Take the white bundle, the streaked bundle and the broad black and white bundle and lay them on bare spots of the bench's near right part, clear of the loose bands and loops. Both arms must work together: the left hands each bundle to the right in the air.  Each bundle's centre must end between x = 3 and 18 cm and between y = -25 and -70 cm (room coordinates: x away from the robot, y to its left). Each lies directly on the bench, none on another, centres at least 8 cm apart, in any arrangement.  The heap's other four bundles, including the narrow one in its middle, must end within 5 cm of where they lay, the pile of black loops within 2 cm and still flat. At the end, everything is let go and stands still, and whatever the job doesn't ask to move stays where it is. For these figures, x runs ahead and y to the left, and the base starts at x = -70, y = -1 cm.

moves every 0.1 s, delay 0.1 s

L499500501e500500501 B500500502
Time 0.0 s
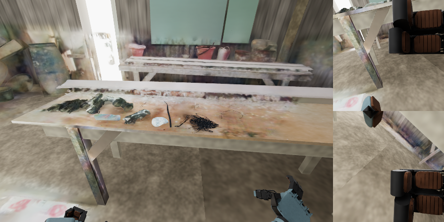C531 R612664353478573565403491477145e602629257 L408679331467547582594507534147e390634249 E500530

R498501499 L494502501497497501500e498499501
R498501499 L490502504495494500500e497499503
L486501507495493500500e496498506
L482501509493491500500e495498508
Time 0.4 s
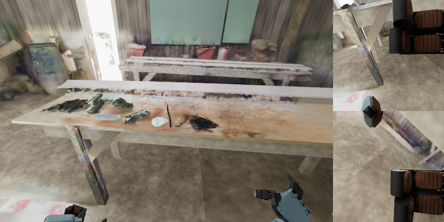C531 R612664353478573565403491477145e602629257 L406679333462551577592508539147e389633250 E500530

L479500511491489500500e494497510
L477498513491487499500e493496511
L476496514491485498500e492496511
L475494514489484497500e491495513
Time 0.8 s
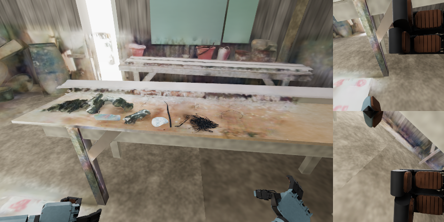C531 R612664353478573565403491477145e602629257 L397678339450563559582513555147e387632255 E500530

L473492515489483496500e490494515
L473490516490482495500e490493514
L475487516490481494500e490493514
L475485516490480493500e490492515
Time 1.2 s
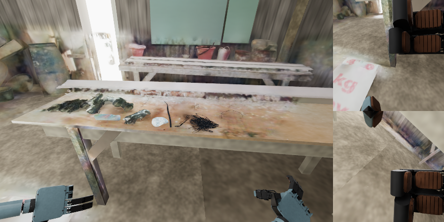C531 R612664353478573565403491477145e602629257 L386673346444576532565517574147e383629262 E500530

L476483516490480492500e490491516
L478480516491481490500e490490516
L480478517492481489500e490490515
L481477517492481489500e490490513
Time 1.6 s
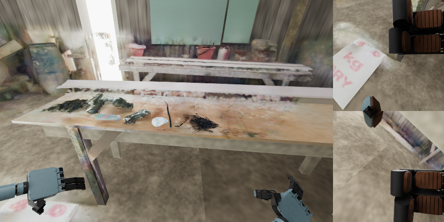C531 R612664353478573565403491477145e602629257 L378664353453588502543521588147e379625268 E500530

L483476516494482489500e490490512
L484475516495483488500e491491511
L486475515496485488500e492490511
L487476514496486488500e493491510
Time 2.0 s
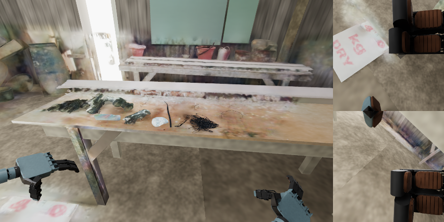C531 R612664353478573565403491477145e602629257 L372652361473595484524522595147e375621273 E500530

L488477513497487489500e493491508
L489479511498489490500e494493506
L491482509498491491500e495494506
L493485508498492494500e496495504
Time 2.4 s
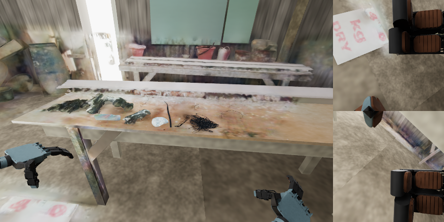C531 R612664353478573565403491477145e602629257 L368643366493597477511523597147e373617277 E500530

L494490505499494496500e497497502
L495496502500497498500e498498501
L497500500e499499501
L498501499
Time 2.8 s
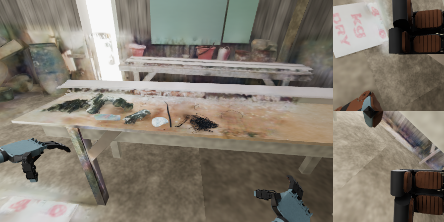C531 R612664353478573565403491477145e602629257 L367639368499597477507523597147e372616278 E500530

L499502499
L498502499
L498502499
L498502499
L499501499
hold
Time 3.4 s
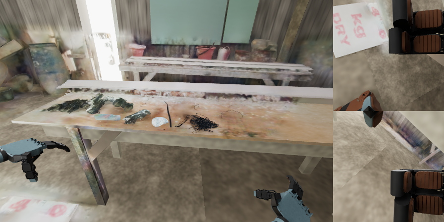C531 R612664353478573565403491477145e602629257 L367639368499597477507523597147e372616278 E500530

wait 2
R499499501e500500500
R497499503499499500500e500499502
R493499506497498500500e500499504
R489498509496498500500e499498507
R486496512495497500500e499497509
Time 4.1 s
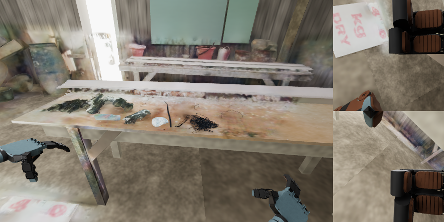C531 R609664355476576561404490476145e602629258 L367639368499597477507523597147e372616278 E500530

R483495515494496500500e499497510
R479494516494495499500e498496512
R475493517493493499500e499495513
R472492518492492498500e499494514
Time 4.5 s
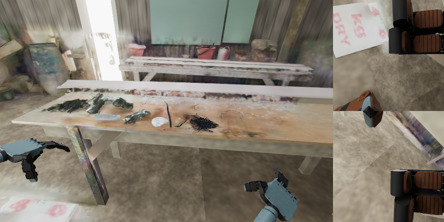C531 R599662362473582550406488469144e601627264 L367639368499597477507523597147e372616278 E500530

R469490517491491497500e498493516
R466488517490490496500e498492517
R462486516491488495500e497491518
R460484514491486494500e498490518
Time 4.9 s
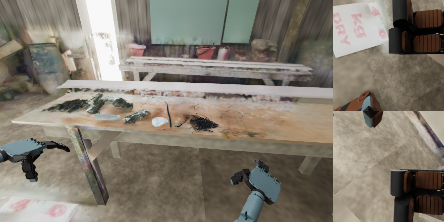C531 R585657369473591531411489456144e600623271 L367639368499597477507523597147e372616278 E500530

R459483511490485492500e498489519
R458482509490484490500e497488519
R458481507491483489500e496487519
R458480504492482487500e497486519
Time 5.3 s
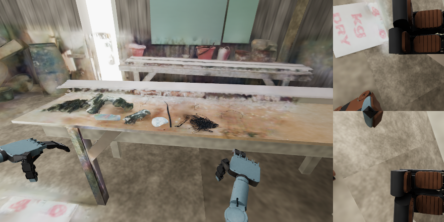C531 R566650373483598510423493437144e599618279 L367639368499597477507523597147e372616278 E500530

R459479500493481485500e497485519
R460479498494481484500e497485518
R462479495495480482500e496484518
R464479493496479481500e498483517
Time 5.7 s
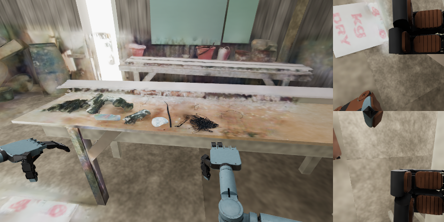C531 R549642371510599497445503416144e598612286 L367639368499597477507523597147e372616278 E500530

R466480492497479480500e497483516
R469481490499479479500e497483515
R471482489500480479500e497482514
R474482488501480478500e496482514
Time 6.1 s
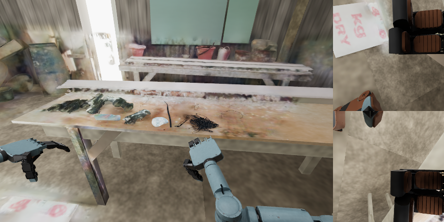C531 R535634367544590503478513403144e597604293 L367639368499597477507523597147e372616278 E500530

R475483488502480478500e497482513
R477485488503481479500e497483511
R480486488504482479500e498484510
R482488487504482480500e498484509
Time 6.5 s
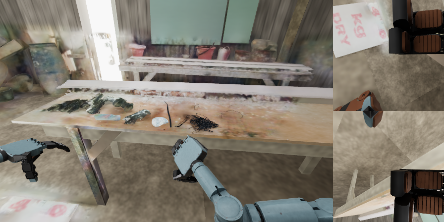C531 R526627362569569523514519403144e596597298 L367639368499597477507523597147e372616278 E500530

R483489488504483481500e499484509
R485491489505485483500e498485508
R487492489505485484500e499487507
R489493490505486485500e499488506
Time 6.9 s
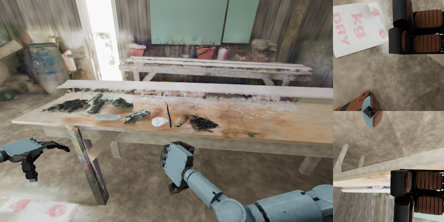C531 R518623356576545546543517412144e595591302 L367639368499597477507523597147e372616278 E500530

R490495491504489487500e498489505
R491496492504490489500e497490504
R493497493503492491500e499492503
R495497494502494492500e498494502
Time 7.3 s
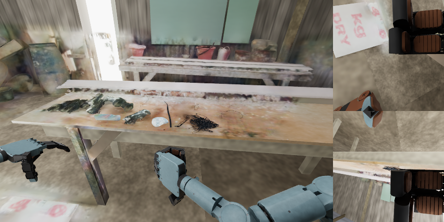C531 R515621353574528561560513421144e594587303 L367639368499597477507523597147e372616278 E500530

R497498496502495495500e500496502
R498499497501497498500e501497501
Re500499500
hold
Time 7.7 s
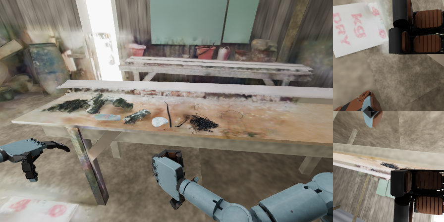C531 R514621351573524565564511424144e594584304 L367639368499597477507523597147e371615278 E500530

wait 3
R500482500500500500493 L500480500500500500492
R500464501500500500493 L500459500500500500492
R499458500502501503493 L499450500500500500494
R500475500499500499494 L499472500500500500495
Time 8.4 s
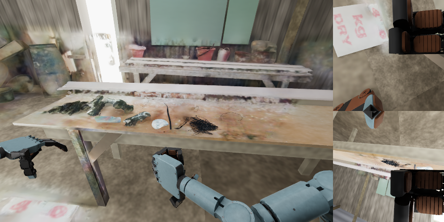C530 R514612352572524565563513424133e595579306 L366628367500597476506524597133e371610278 E500530

R500475500500500500500 L499472501
R500479500499500498500 L500478500
R500476500500500500494 L499471501501501501494
R500479500500500499493 L500477499500500500493
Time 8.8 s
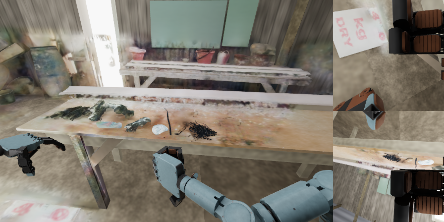C530 R518611355572524565564513424125e599578309 L371627370499597476506524597126e375608282 E500530

R500474500 L500470500
R500463500502500503494 L501458499499500500495
R500474500499499499494 L500472501500500500494
R500475500499500500500 L499471501
